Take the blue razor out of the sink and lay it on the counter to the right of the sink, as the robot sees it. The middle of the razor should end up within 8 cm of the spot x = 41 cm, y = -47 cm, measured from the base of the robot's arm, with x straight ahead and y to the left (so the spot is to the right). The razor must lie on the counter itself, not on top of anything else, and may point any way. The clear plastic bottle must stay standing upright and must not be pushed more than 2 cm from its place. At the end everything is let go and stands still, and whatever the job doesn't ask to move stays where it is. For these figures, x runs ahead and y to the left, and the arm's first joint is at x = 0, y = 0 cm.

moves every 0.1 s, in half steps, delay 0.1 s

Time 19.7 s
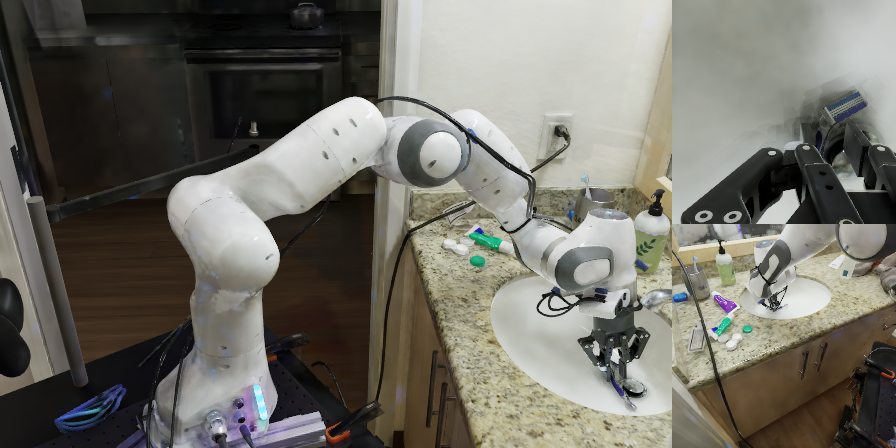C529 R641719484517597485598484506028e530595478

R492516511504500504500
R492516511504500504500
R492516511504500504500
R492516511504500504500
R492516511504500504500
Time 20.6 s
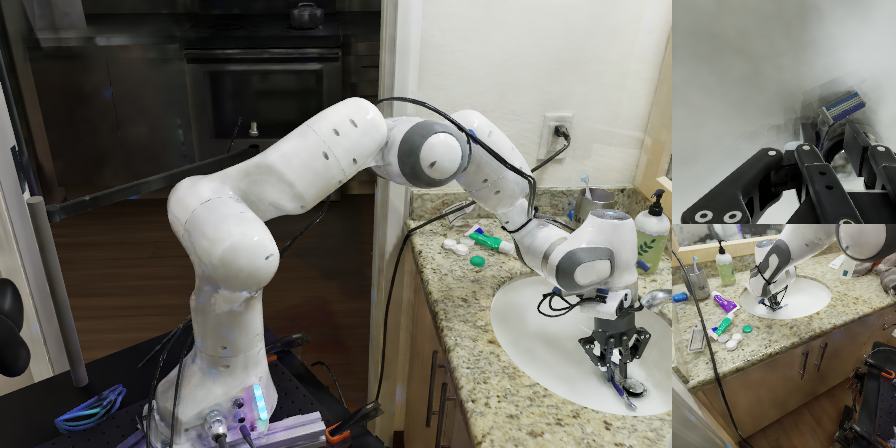C529 R641719484517598486598484506028e530595478

R491514509
R491514509
R491514509
R491514509
R491514509
R491514509
R491514509
R491514509
R491514509
R491514509
R491514509
R491514509
R491514509
R491514509
R491514509
R491514509
R491514509
R491514509
R491514509
R491514509
R491514509
R491514509
R491514509
R491514509
R491514509
R491514509
R491514509
R491514509504500503494
R491514509504500503494
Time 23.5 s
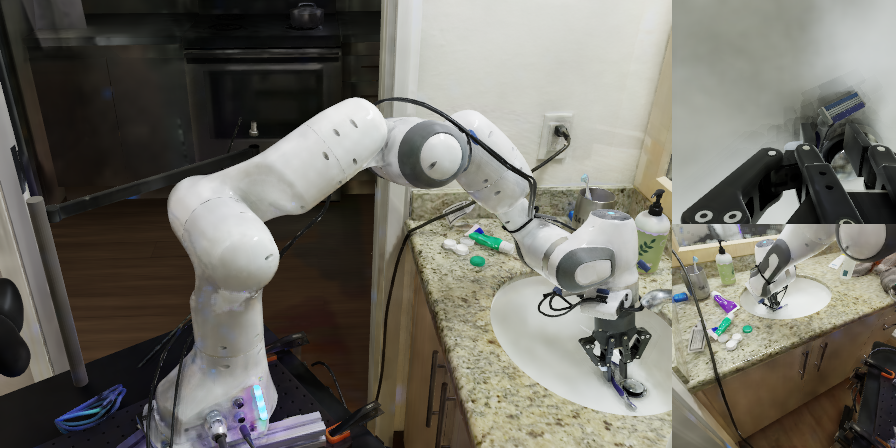C529 R641719484517598486599484506027e530595478

R491512509
R491512509
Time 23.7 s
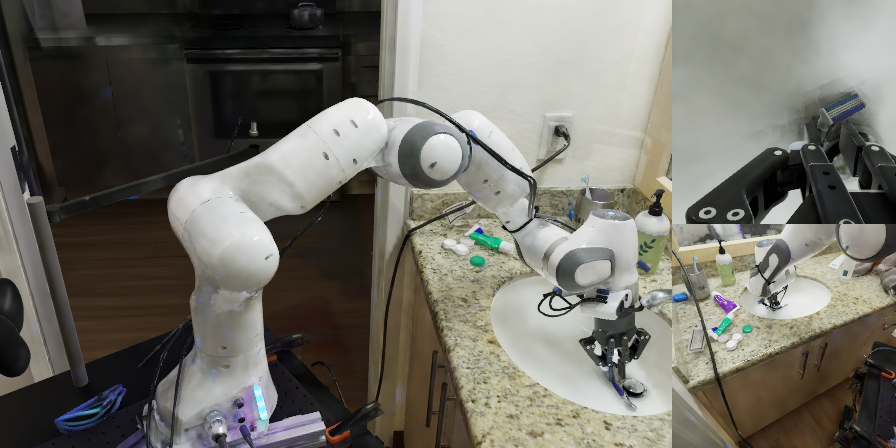C529 R641719484517598486599484506022e530595478

R490512507
R490512507
R490512507
R490512507
R490512507
R490512507
R490512507501500502493
R490512507501500502493
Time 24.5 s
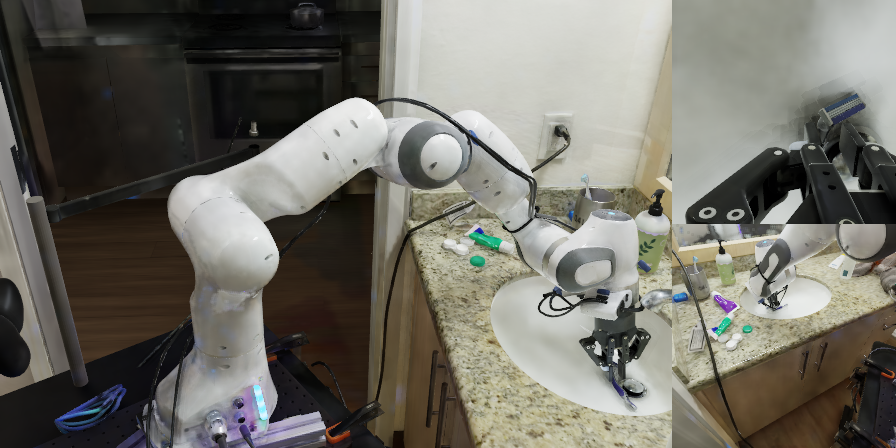C529 R641719484517598487599484506021e530595478

R490512507
R492510506
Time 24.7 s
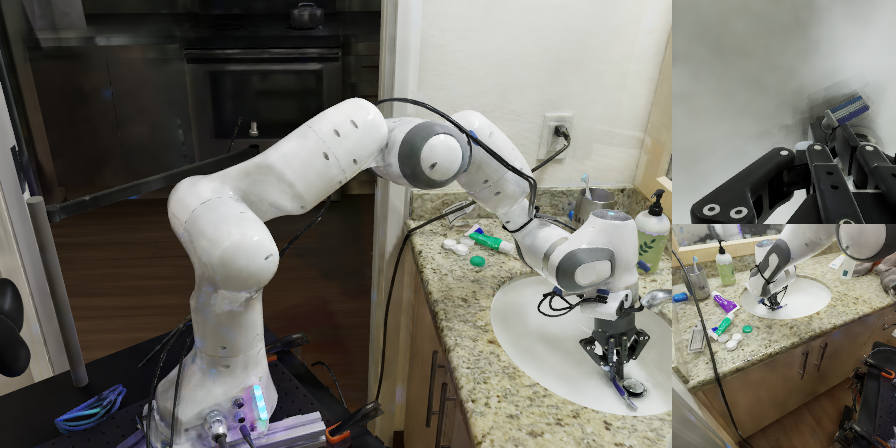C529 R641719485516598487599484506015e530595478

R492510506
R492510506
R492510506
R492510506
R492510506
R492510506
R492510506501500502485
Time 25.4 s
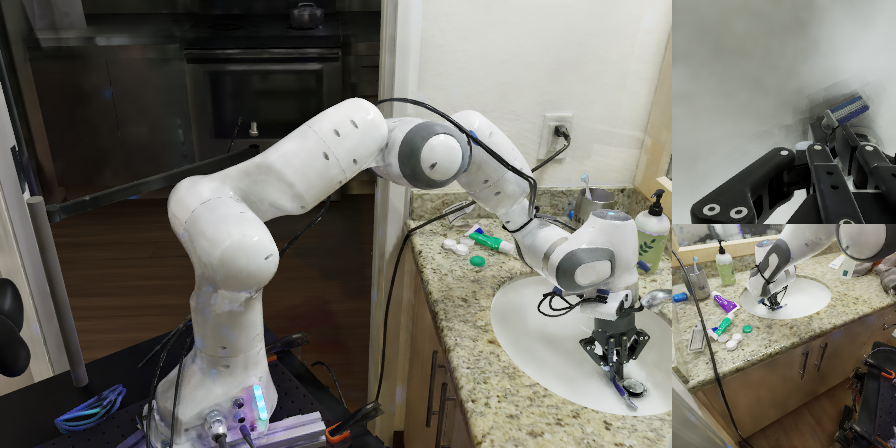C529 R641719485516598487599484506015e530595478

R492510506501500502485
R492510506501500502485
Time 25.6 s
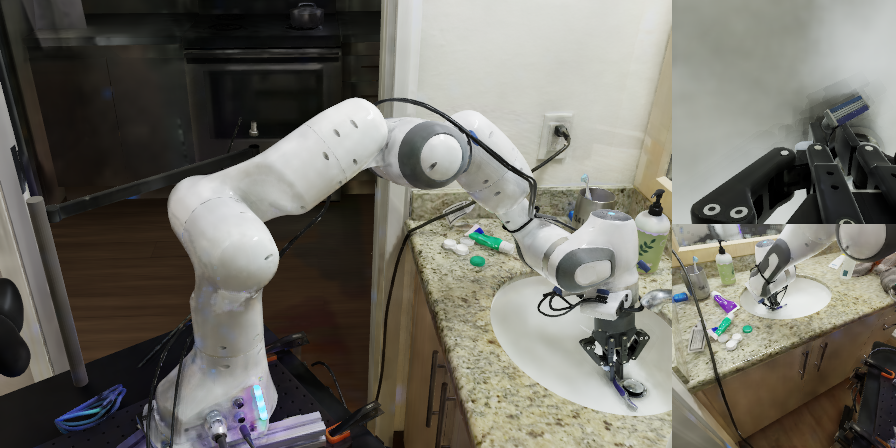C529 R641719485516598487599484506015e530595478

R492510506
R492512506
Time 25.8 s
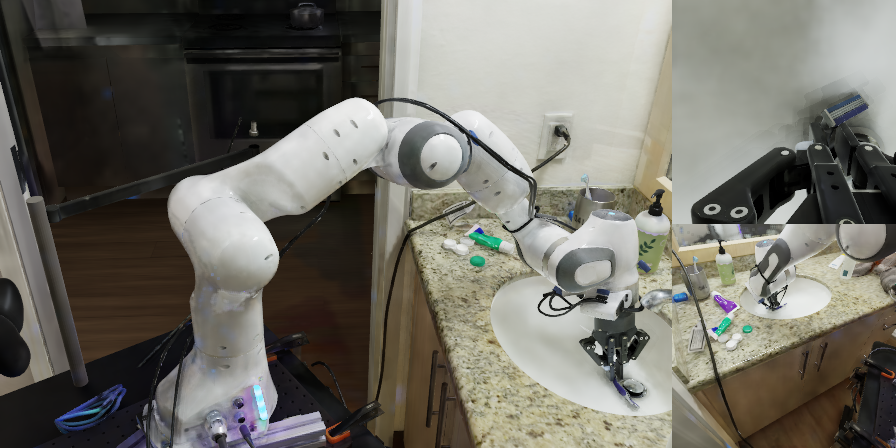C529 R641719485516598487599484506014e530595478

R492512506
R492512506
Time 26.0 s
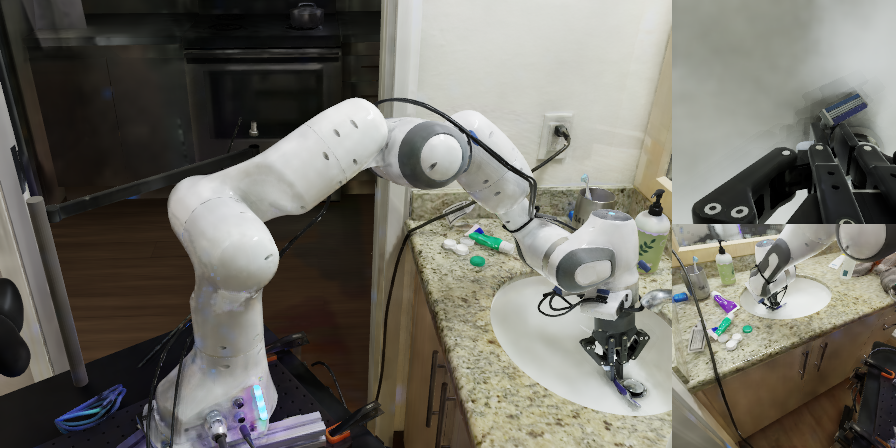C529 R641719485516598487599484506013e530595478

R492512506
R492512506
R492512506
R492512506
R492512506
R492512506
R492512506
R492512506
R492512506
R492512506
R492512506
R492512506
R492512506
R492512506
R492512506
R481486507
R471460510
R450416512
R429374514
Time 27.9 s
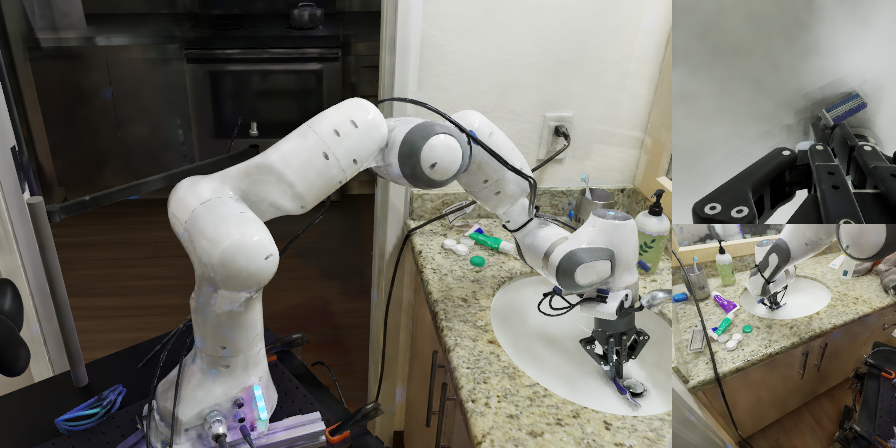C529 R640719485516598487599484506013e530594478

R407336507
R393312492
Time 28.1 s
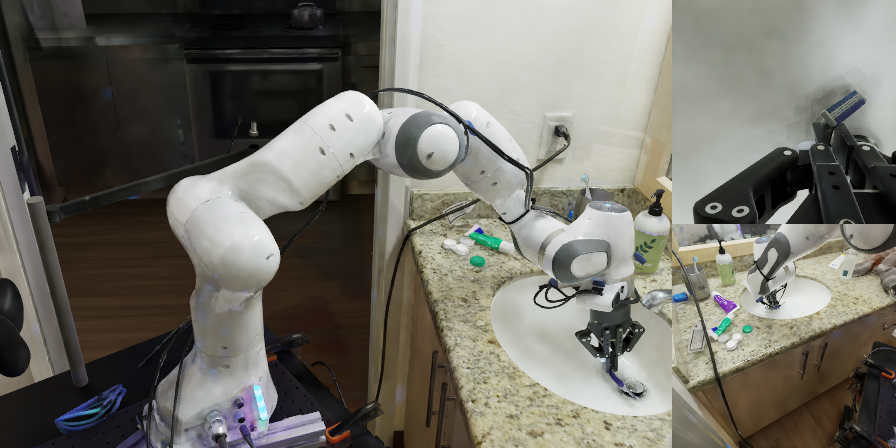C529 R638714488516598488599485506012e527589479

R377310461
R365320436
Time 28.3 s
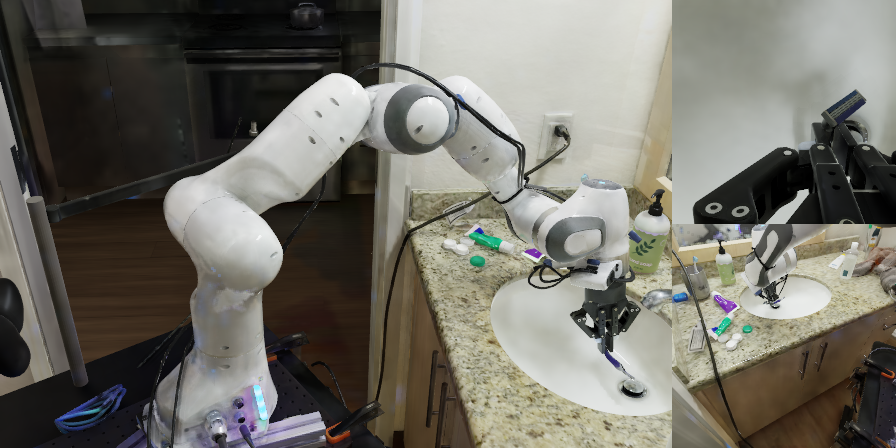C529 R635706489517598488599484507012e524582480

R360342401
R360360378
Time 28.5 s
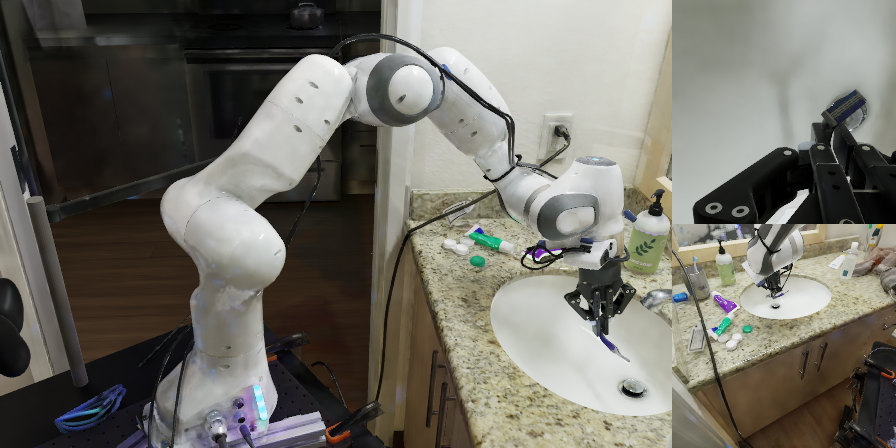C529 R630694488517598488598484506012e518570480

R369386356
R377404347
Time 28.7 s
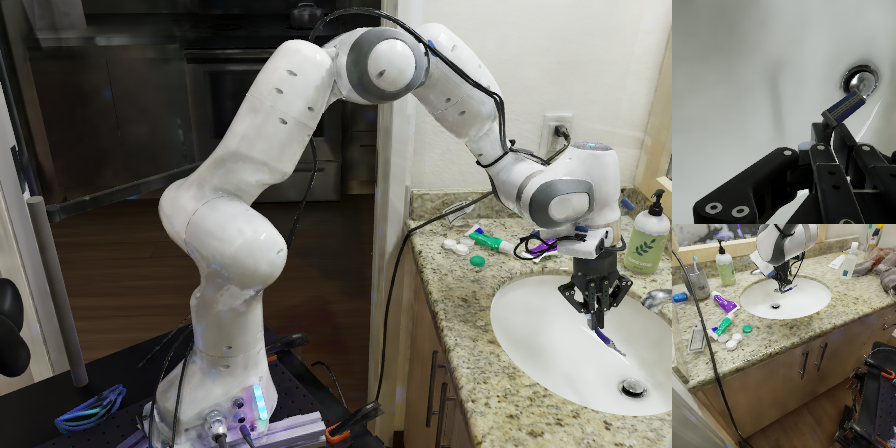C529 R621683478516598487599485505012e510558475

R390426341
R402440339
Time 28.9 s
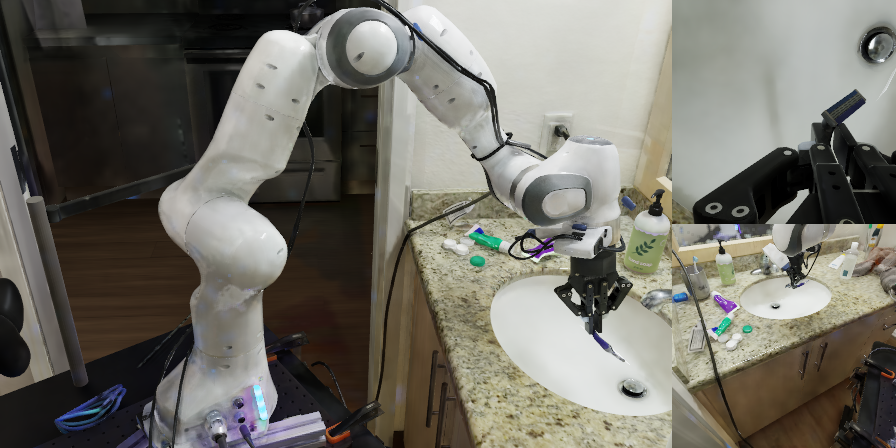C529 R615677466515598486599486505012e505551470

R416456339
R426464336
